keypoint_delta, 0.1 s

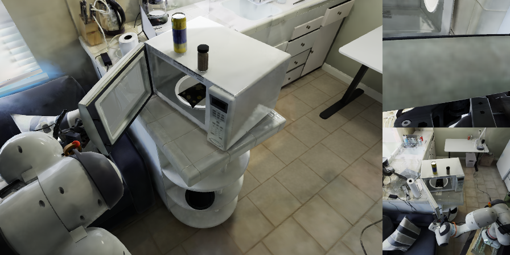R -385 729 650, 49 34 80, -15 94 -31, 1. Camera 864, 0 75 66, 100 1 0

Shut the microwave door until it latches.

R599505459507504494508496497
